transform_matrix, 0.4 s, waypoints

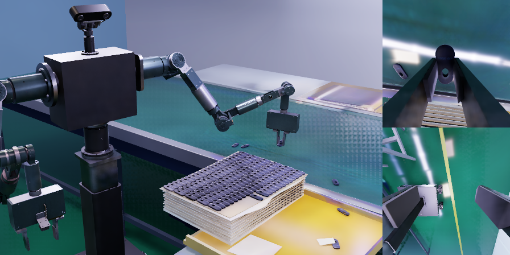R 481 -423 140, 2 0 -100, -1 -100 0, 80. L 347 838 91, 0 -3 -100, 93 36 -1, 20. Base. Camera 1656 -807 919, -73 60 -34, 63 77 0
right matrix: 1.000 -0.012 0.017 0.481 -0.012 -1.000 -0.003 -0.423 0.017 0.002 -1.000 0.140; gripper: 0.080
left matrix: -0.365 0.931 0.003 0.347 0.931 0.365 -0.034 0.838 -0.033 -0.009 -0.999 0.091; gripper: 0.020
base: 0.000 0.000 0.000

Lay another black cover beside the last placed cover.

right matrix: 1.000 -0.012 0.017 0.481 -0.012 -1.000 -0.001 -0.423 0.017 0.001 -1.000 0.140
left matrix: -0.149 0.989 -0.002 0.413 0.989 0.149 -0.013 0.778 -0.012 -0.004 -1.000 0.230; gripper: 0.000
base: 0.000 0.000 -0.002
